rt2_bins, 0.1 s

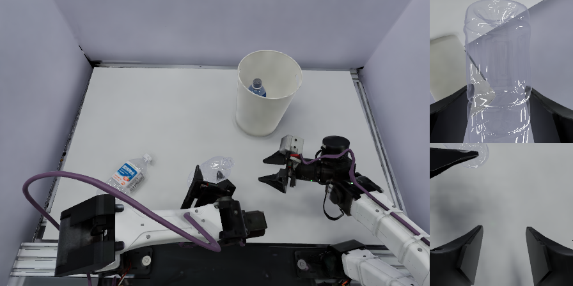R 235 -111 146, 25 91 -32, 96 -27 -1, 54. L 212 49 159, 77 28 -57, 3 88 47, 61. Camera -27 29 799, 47 0 -88, 2 -100 1

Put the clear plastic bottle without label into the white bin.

0 124 135 139 140 124 134 105 128 128 128 128 128 128 197
